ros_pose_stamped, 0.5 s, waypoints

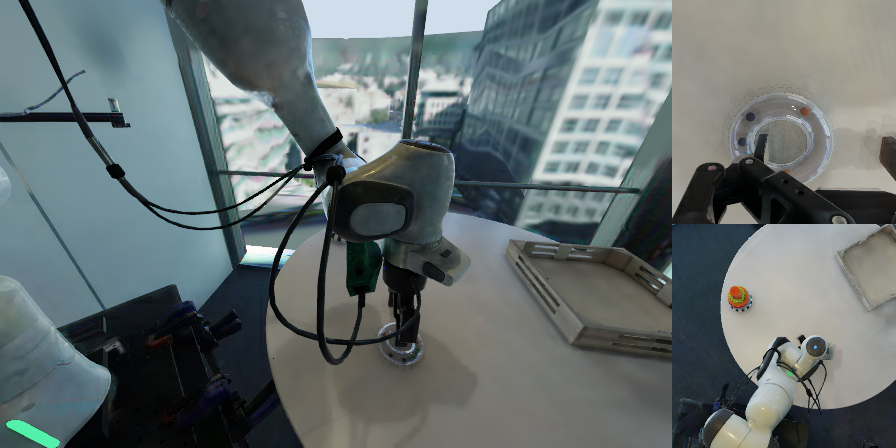R 516 -247 19, 0 0 -100, 67 74 1, 87. Camera 212 -430 424, 56 68 -47, 77 -64 -1
pose: {position: {x: 0.5156, y: -0.2470, z: 0.0189}, orientation: {x: 0.359, y: 0.933, z: 0.003, w: 0.001}}
gripper: {position: 0.0869}

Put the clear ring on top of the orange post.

pose: {position: {x: 0.5143, y: -0.2461, z: 0.0221}, orientation: {x: 0.360, y: 0.933, z: 0.002, w: 0.002}}
gripper: {position: 0.0872}
